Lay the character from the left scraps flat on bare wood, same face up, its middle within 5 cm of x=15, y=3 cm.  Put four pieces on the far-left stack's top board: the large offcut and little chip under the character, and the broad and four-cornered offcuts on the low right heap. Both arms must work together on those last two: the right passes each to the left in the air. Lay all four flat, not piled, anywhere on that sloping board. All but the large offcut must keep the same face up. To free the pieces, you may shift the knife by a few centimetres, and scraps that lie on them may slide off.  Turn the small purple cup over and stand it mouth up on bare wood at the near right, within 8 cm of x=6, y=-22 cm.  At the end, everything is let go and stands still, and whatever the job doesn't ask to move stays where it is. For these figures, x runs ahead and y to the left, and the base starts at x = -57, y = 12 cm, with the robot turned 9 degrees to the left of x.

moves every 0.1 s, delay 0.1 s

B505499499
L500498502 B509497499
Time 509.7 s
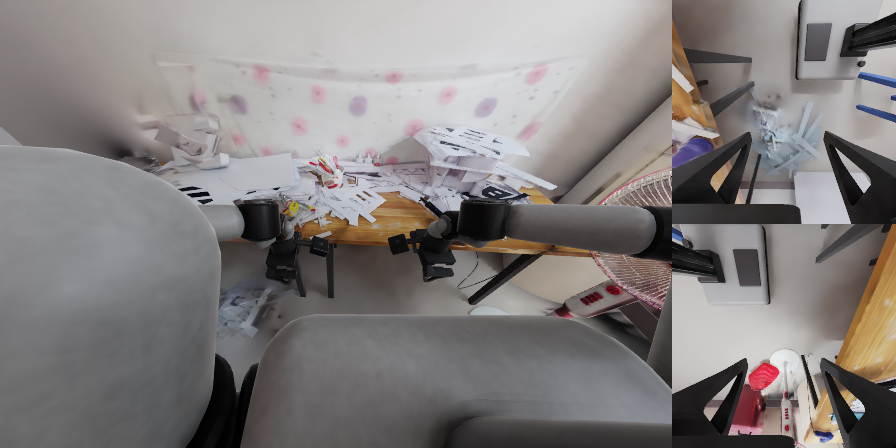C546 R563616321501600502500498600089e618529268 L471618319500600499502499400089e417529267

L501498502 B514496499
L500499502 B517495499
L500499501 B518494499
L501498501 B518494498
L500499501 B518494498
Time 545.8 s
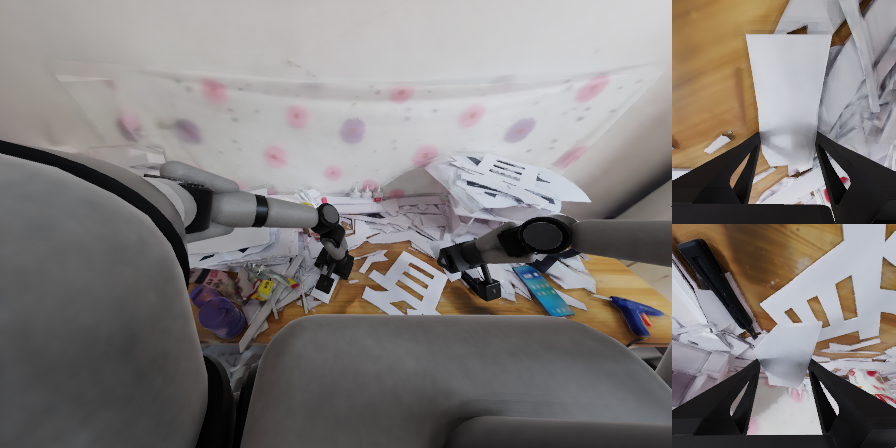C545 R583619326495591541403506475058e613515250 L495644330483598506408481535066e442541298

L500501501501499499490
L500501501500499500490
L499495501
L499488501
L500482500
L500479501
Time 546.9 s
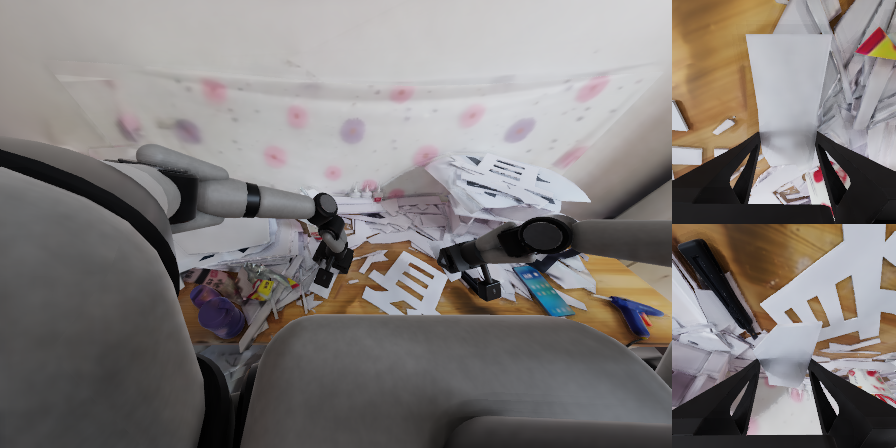C545 R583619326495591541403506475058e613515250 L494636330482598507408481533066e440535297

L502496499
L502496499
L502496499
L501497500
L501498501
hold
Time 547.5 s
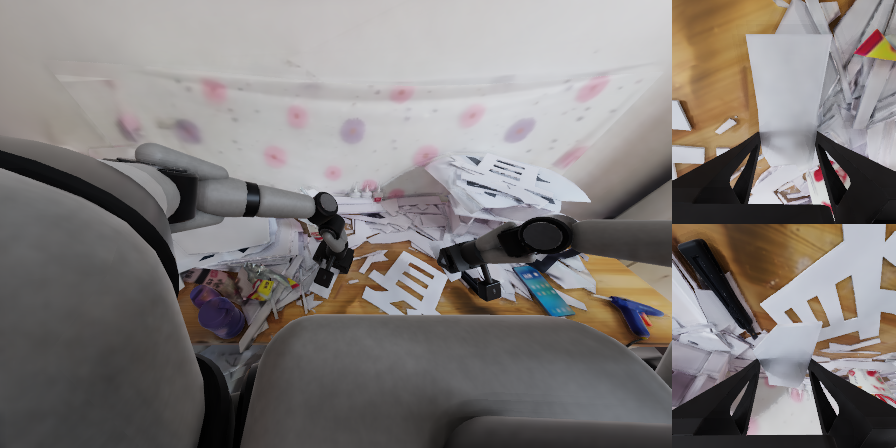C545 R583619326495591541403506475058e613515250 L494636330482598506408481534066e440534296

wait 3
R493497498502495499490 L490494500501493498490
R485493497503491497490 L479489500501486497490
R478489497504488497490 L469486503502481497490
R476486499505486496490 L467486504502480498490
R476486499505486496490 L468487502502480497490
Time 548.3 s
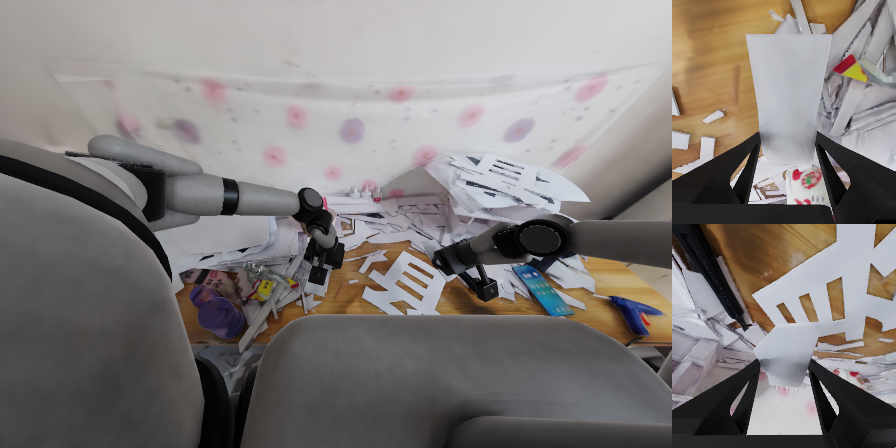C545 R576616325493589545408512463058e613514249 L486631330485599504403484516066e433530291

R475487499505486496490 L468488503503480497490
R474487501505486496490 L467489504502479497490
R471488501504486497490 L469489504502479496490
R471488503504486497490 L470490504502480496490
R472488503504487497490 L470490506503480496490
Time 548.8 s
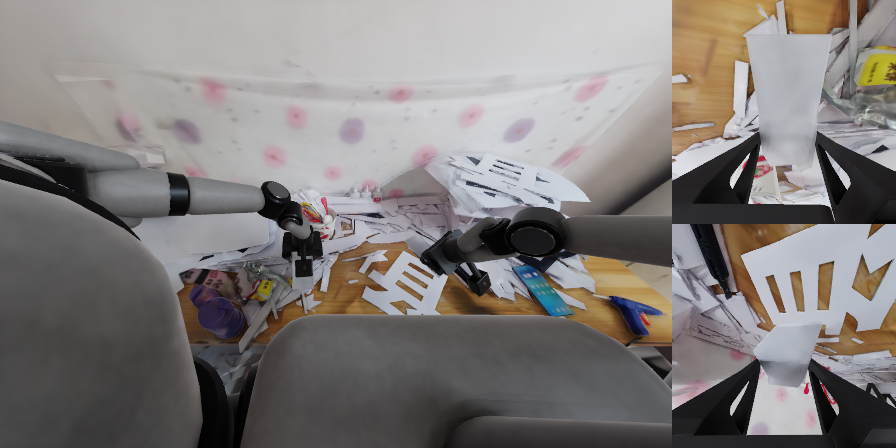C545 R564610326489586550421523444058e612513250 L471625331488599502402489481066e424524281

R472488504504487497490 L470491508503480496490
R472489504504487497490e492493513 L470492508503479496490
R472489505504486497490e490490515 L469493509502479497490
R471485510505486497490 L467493510502479497490
R472483515507487497490 L467495512503480497490
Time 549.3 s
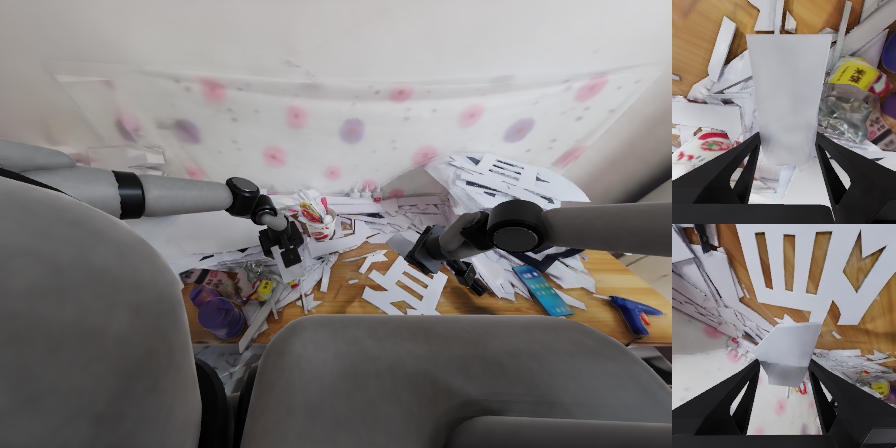C545 R550605326483584552437531429058e609511256 L457621334493600502414495449066e419520273

R472488509505487497490 L465497512503479497490
R473489509504487497490e486490518 L466499512502479496490
R472487511504487497490e483486519 L466500512502479496490
R473487512504487496490 L465502513502479497490
R472487512504487497490 L466503514502479497490
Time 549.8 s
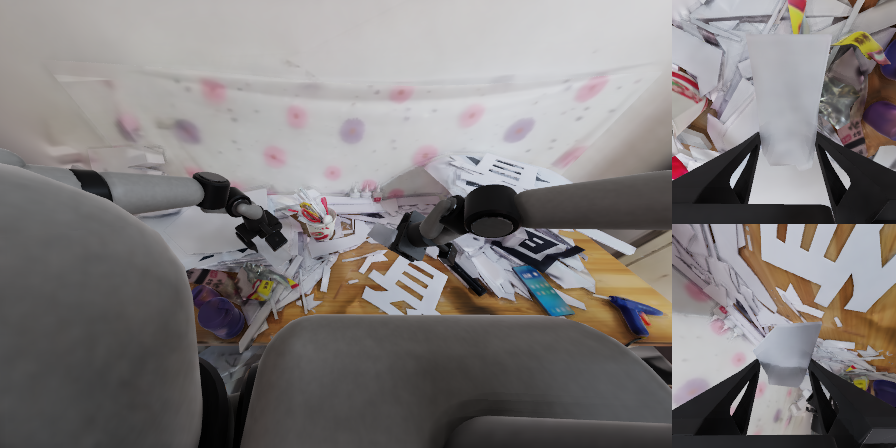C545 R537599332476581554456541420058e604508264 L441618341498600504436501423066e416519269

R473489511504488497490 L467504515502479497490
R475489512504489497490e479485517 L467505515502480497490
R474490512504488497490e475482516 L467506515502480497490
R473488513504488497490 L467506514502479497490
R471488513504488497490 L468506514502479497490
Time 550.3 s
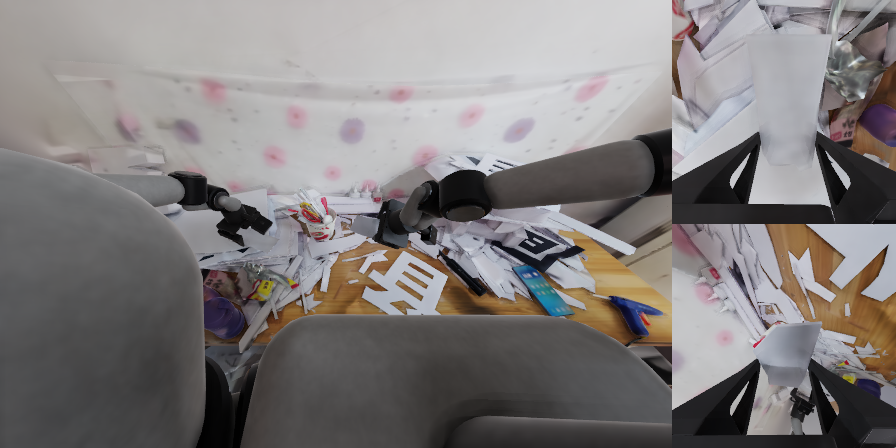C545 R525594337470579554475548416058e595503272 L425618349501600507467507406066e415521269

R472489513504489497490 L469506515502480497490
R473489513504489498490e472484512 L470507516502480497490
R474490513503489498490e469481510 L470507515502480497490
R475489513503489497490 L474510512502480497490
R472489513503489497490 L476513511501480498490
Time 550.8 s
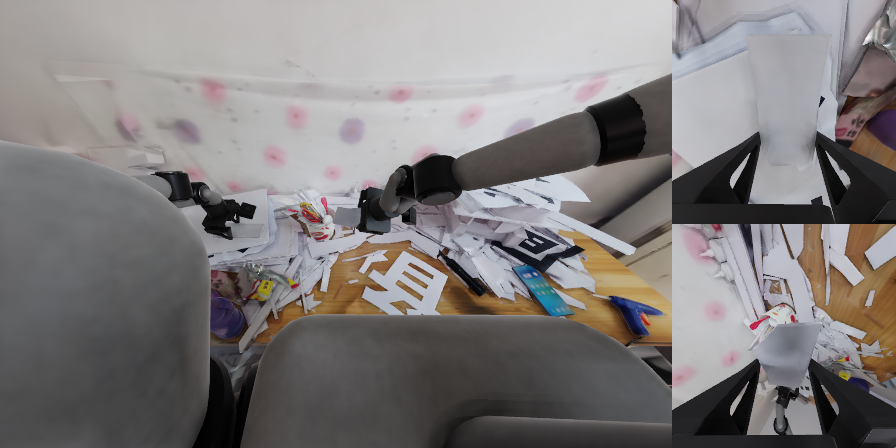C545 R513590344464577553494554416058e584498279 L410619357504599511502511401066e415526273

R472490513503489497490e472490509 L483521508500487499490
R472490513504490498490e468487507 L488527506500495499490
R473489513504490497490 L495526501
R473491511502489497490 L498521499
R476492511502490497490 L500511500
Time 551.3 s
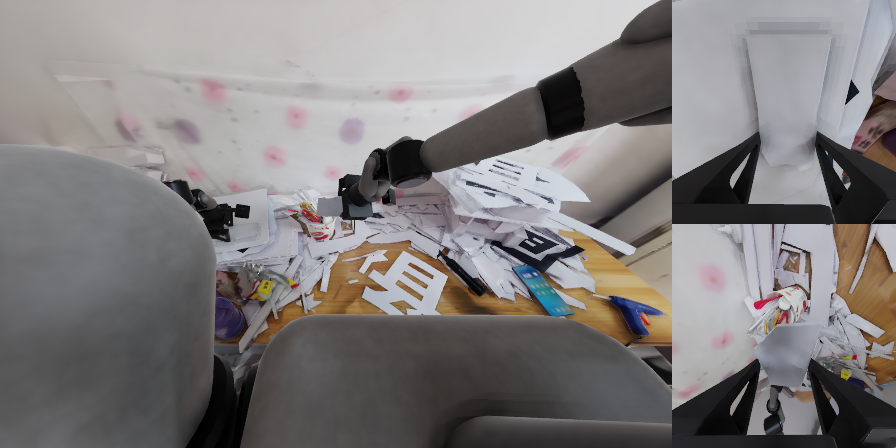C545 R501585351459576551511559420058e572494283 L403628360505599512518511402066e417533277

R476492510503491498490e471492502 L498504501
R486497504501495499490e473489497 L497502500
R494497501 L497502500501500502514
R496497500 L497503500501500502512
L497503500500500501509
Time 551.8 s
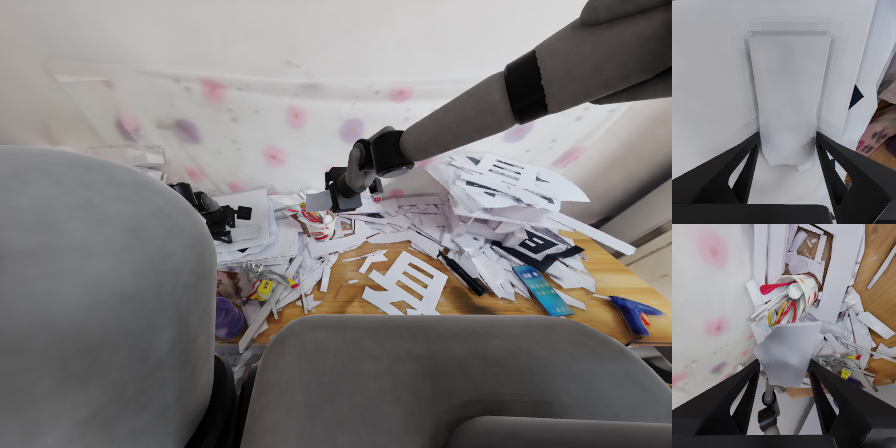C545 R494582353456576549521561424058e563492284 L404629361505599513518512402071e417534278

L498502499
L498502499
hold
L500494500
L500488500
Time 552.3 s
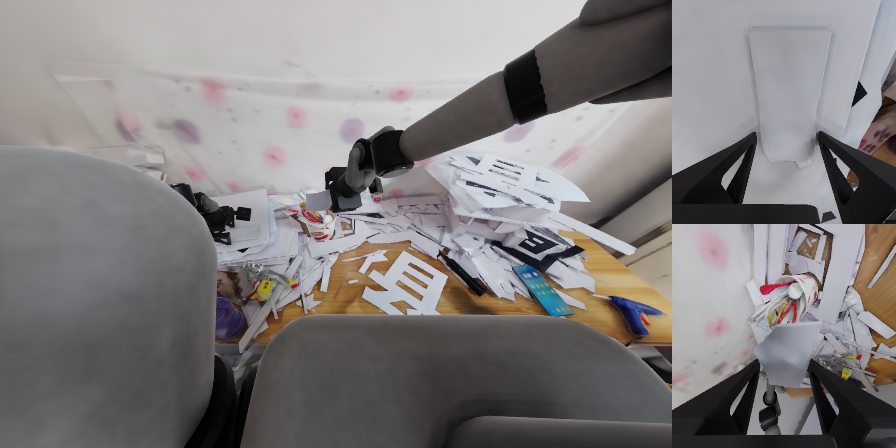C545 R494582354456576549520561424058e563492284 L403630361504599513518512402076e417534278

L500485499
Re484491493 L500488500
Re481489492 L500492499
R498496502 L501494498
R496494503 L501492498
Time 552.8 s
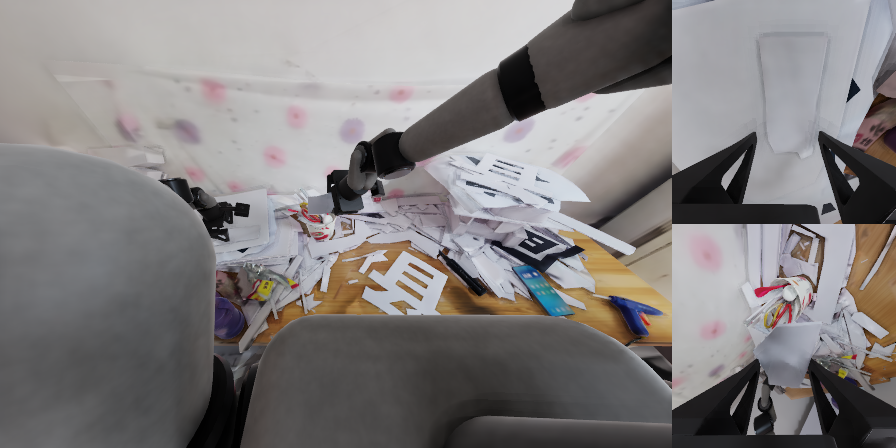C545 R494584353457577547520559422058e559490283 L403625361504599513517512402076e417532277

R502500501 L500491499
R503501501e487494494 L500492499
R503500501e486493494 L500494498
R498498501 L501494498
R497498500 L501495498
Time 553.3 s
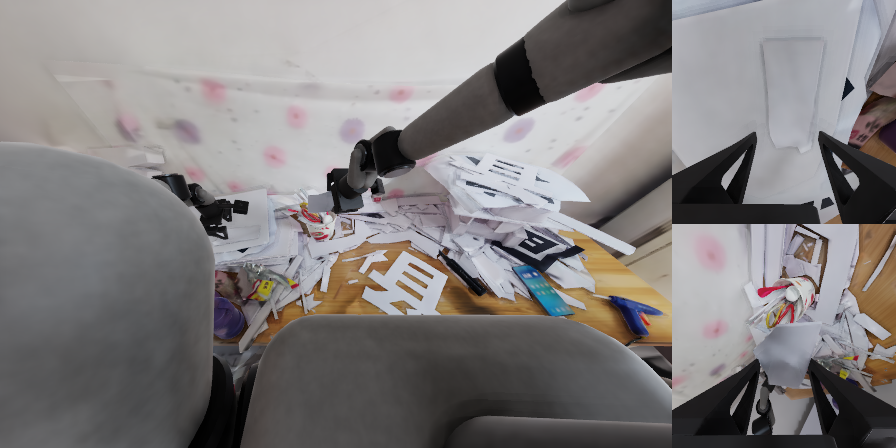C545 R495583353457576548521560423058e556489281 L403622361504599513517512402076e416530276

L501497499
L501499498
L500499498
L500499498
hold
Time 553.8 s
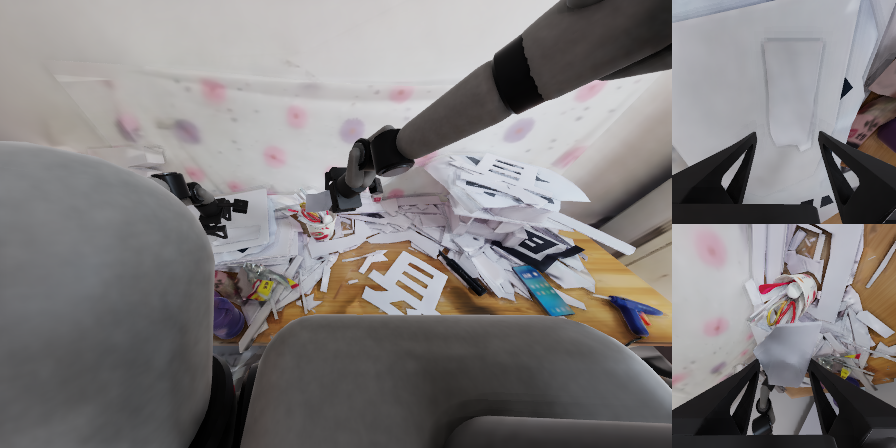C545 R494583353456576548521560423058e556488281 L403622361504599513517512402076e416530275

hold
hold
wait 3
L505496498501507502500
L510492496501513503500
L513488497502519504500
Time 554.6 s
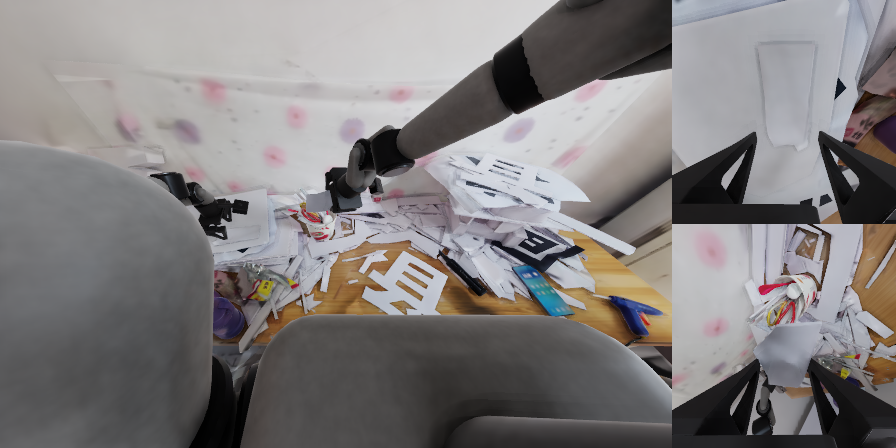C545 R494583353456576548521560423058e555488281 L404621359504599512513511401076e416529274

L513486498502520504500
L513486497502520505500
L514487496502521505500
L515487496502521504500
L514487497503521504500
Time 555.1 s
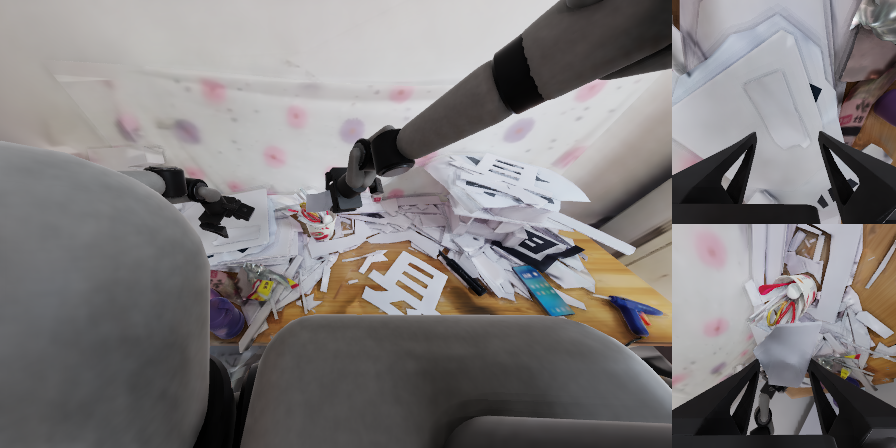C545 R494583353456576548521560423058e555488281 L412615357501599512478512403076e415524271

Re495498498 L514487497503521504500
Re495498498 L514487496502521504500
L514487496502520504500
L514488497502520504500
L515488496502521504500
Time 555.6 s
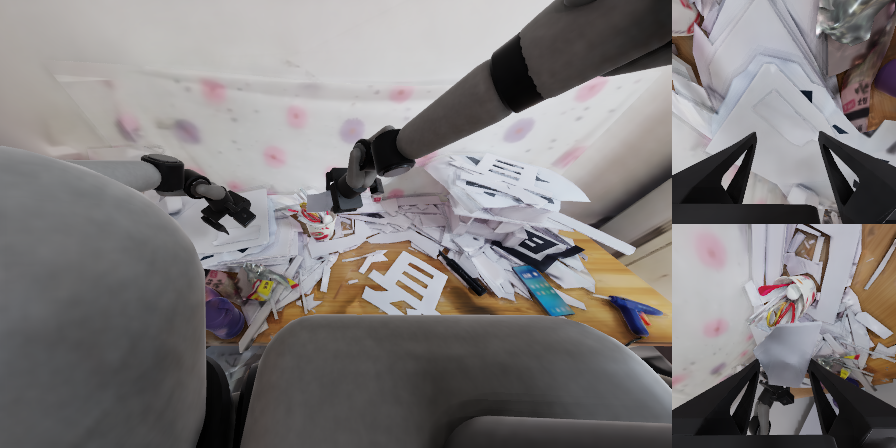C545 R494583353457576548521560423058e554488281 L419609354499599515445512417076e415520268

L515488496502521504500
L515488496502521504500
L514489497501521504500
L514489496501521504500
L515489497502521503500
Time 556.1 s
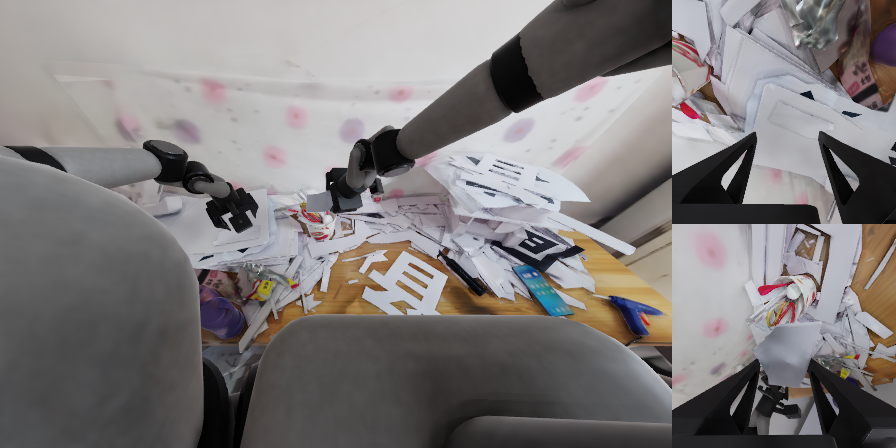C545 R494583353456576548521560423058e554488281 L426604351498599516419508442076e415517267

L516488497502521503500
L515488498502521504500
L515488498502521504496
L515488498501521503500
L515488498501521503500
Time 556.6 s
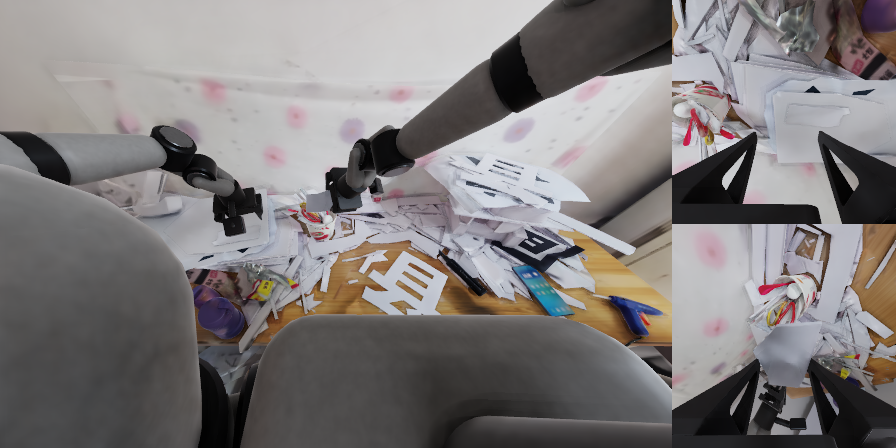C545 R494583353456576548521560423058e554488281 L432599349498598519403503474074e415515266

L517488498502521504500
L522486496504520505500
L524484495506519505500
L523483494506519505500
L518484494506519506500
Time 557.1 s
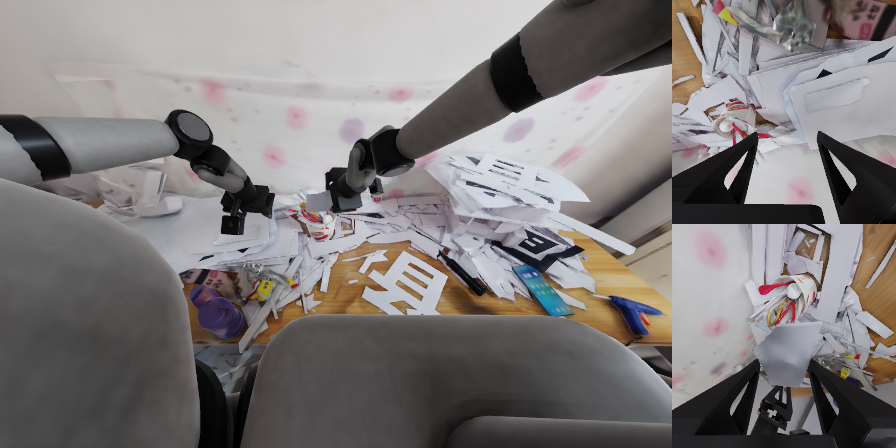C545 R494583353456576548521560423058e554488281 L443593347498596527401495509072e416512265

L519486493506519506500
L520486493505519506500
L518487494505519506500
L518487495506519506500
L517487495506519506500
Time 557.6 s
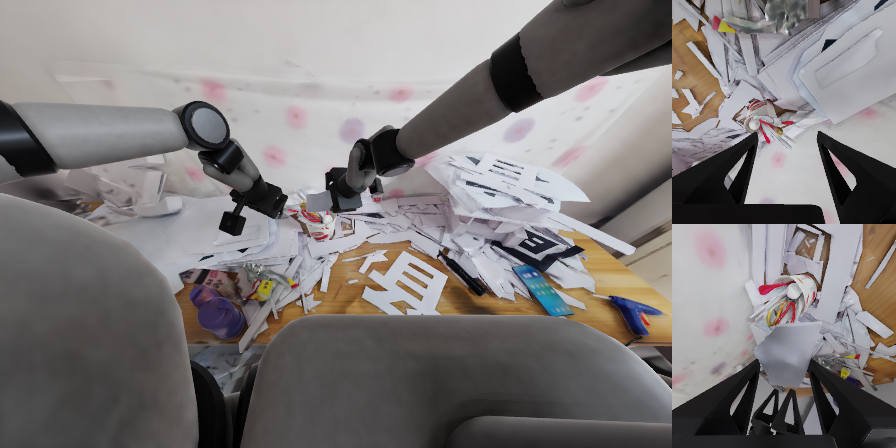C545 R494583353456576548521560423058e554488281 L453586345499592538410483540072e415510261

L517487495505519507500
L517489495505518507500
L518488496506518506500
L517489497506519506500
L517491499506518506500
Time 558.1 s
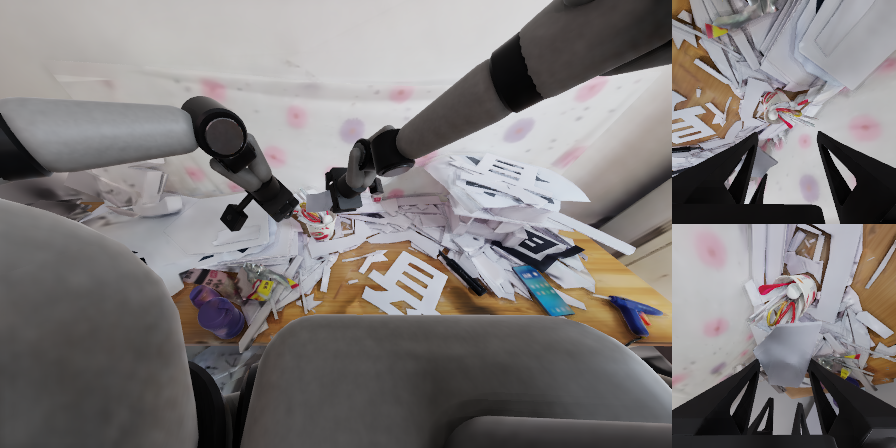C545 R494583353456576548521560423058e554488281 L463580342503588548430468564072e415509259

L519494500506518506500
L520496500506519506500
L520498502506519506500
L521499503505519506500
L514501502502512503500e511486501
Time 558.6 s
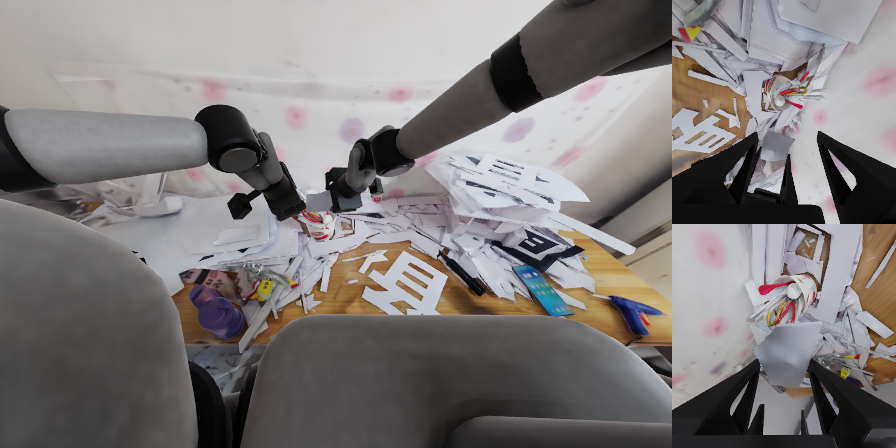C545 R494583353456576548521560423058e554488281 L472577343511583555457454578072e416508259

L510494507504510504500
L511491511507511504500
L513497506505511505500
L510493508504508503500
L507494507503506503500
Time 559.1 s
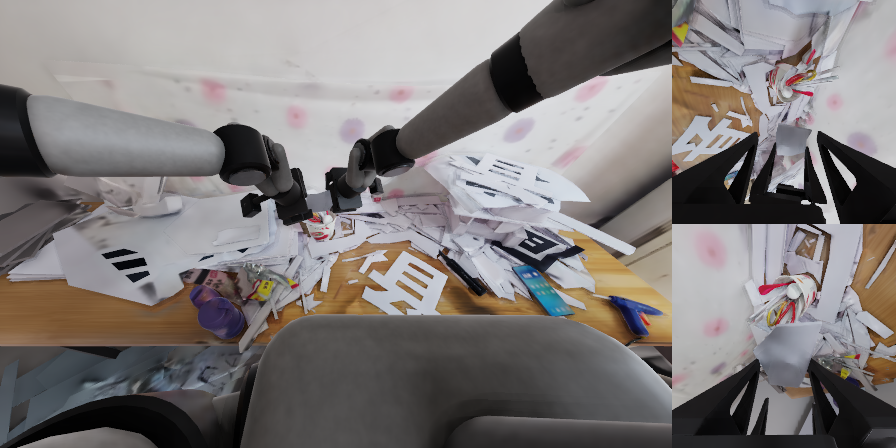C545 R494583353456576548521560423058e554488281 L478578343518581556474449582072e423500260

L504499504502506503500
L505501503502506503500
L505498505502505502500
L505499505502505502500
L504501504502505503500e512490503
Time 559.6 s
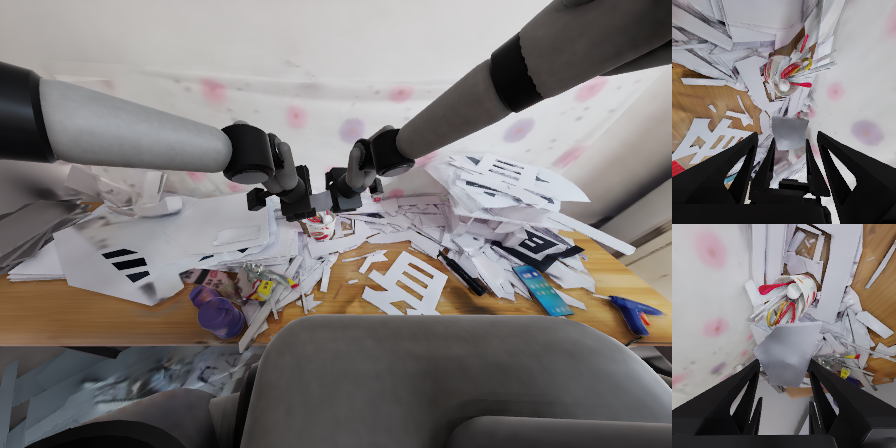C545 R494583353456576548521560423058e554488281 L481578345521579558482445582072e427496260

L503500503502504503500
L503496504502502501500
L501497504
L499498503
L499499503
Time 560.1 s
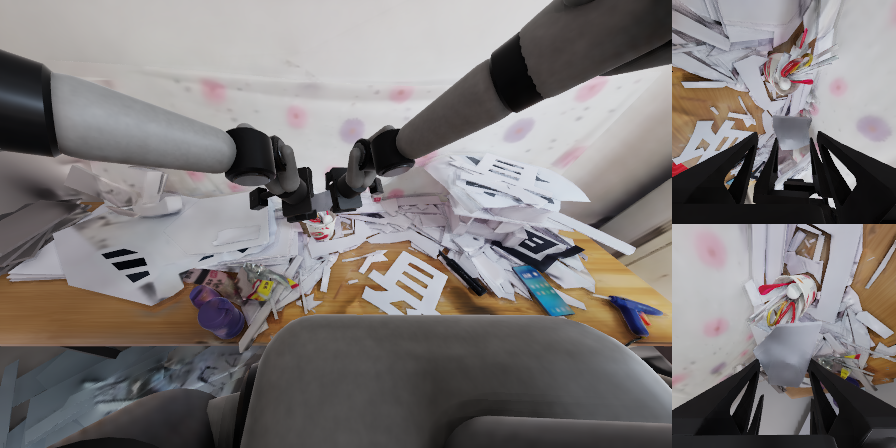C545 R494583353456576548521560423058e554488281 L482579345521579557487444582072e430493261

L499499503
L500499502
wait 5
L500504505
L501507509
L502509507
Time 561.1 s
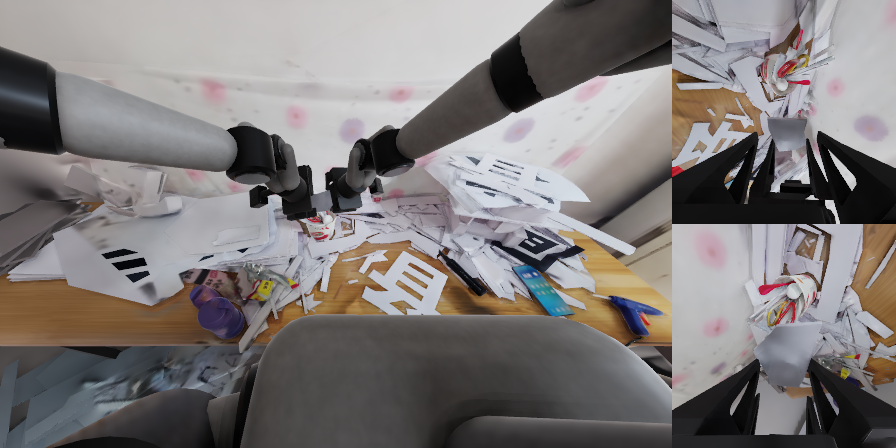C545 R494583353456576548521560423058e554488281 L481579347521578559487443581072e431493262

L502509504e514493508
L502507504e517490506
L501504503
L504500503
L501504501
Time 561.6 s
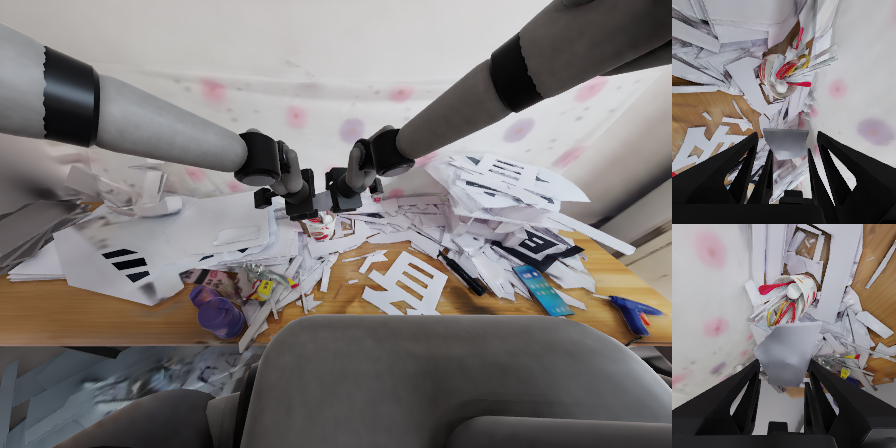C545 R494583353456576548521560423058e554488281 L482582350521578558487443581072e435492266

L501505502e514492504
L502506502e517491505
L502504501
L503499502
hold
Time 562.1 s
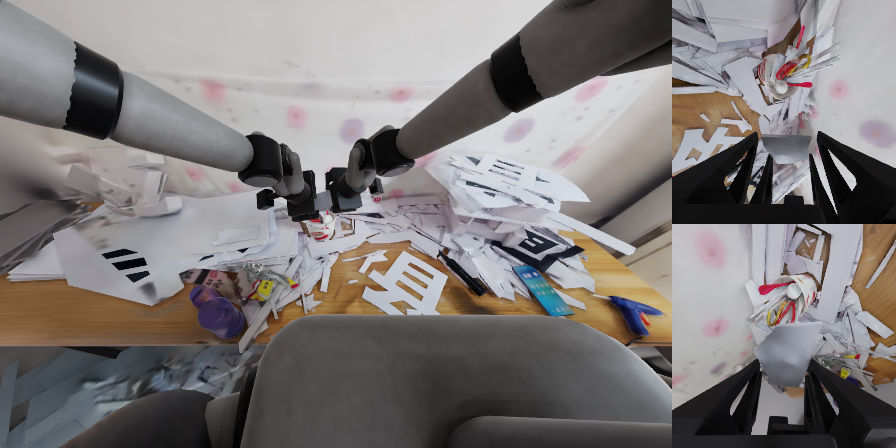C545 R494583353456576548521560423058e554488281 L482584351521578558487443581072e439490267

L500501499499500500469
L500501499499500500469
L500501499499500499482
L500501499499500499491
L500501499499500499491
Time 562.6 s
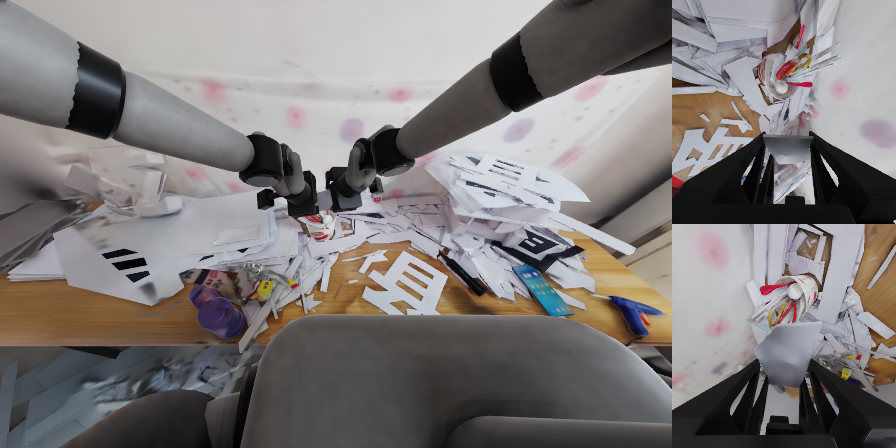C545 R494582354456576549520561423058e554488280 L483584351521579558488443581052e439490268

L500500499500499500490
hold
hold
hold
hold
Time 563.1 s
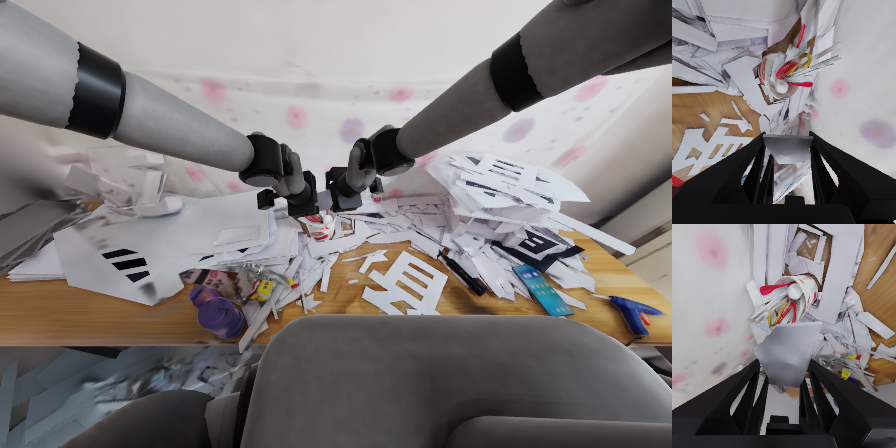C545 R494582354456576549520561423058e554488280 L483584351521579558487443581052e439490268

R500500500500500500533
R499500500500500500533
R500500500500500500524
R500500500500500500505
hold
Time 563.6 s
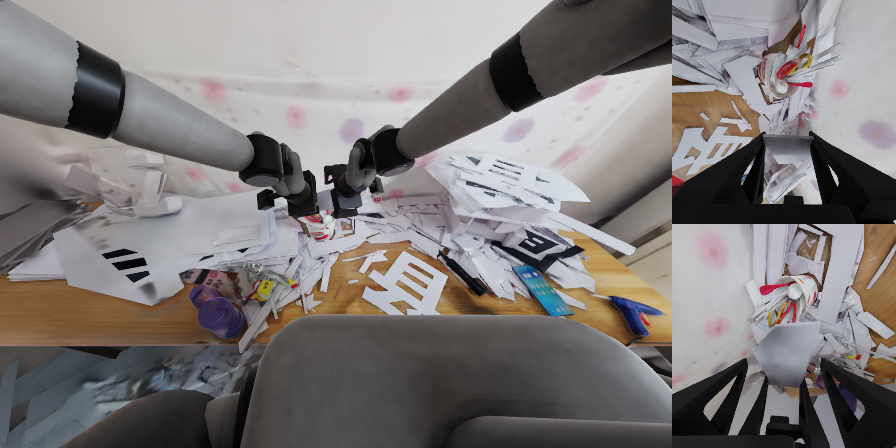C545 R494582354456576548520561423089e554487280 L483584351521579558486444581052e439490267

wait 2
R508493495 L489500497
R516486490 L477499494
R527486488499504501500 L467500492
R532490488497508501500 L467501490498499498490
R533501485493513501500 L471501493499492495490e494498485
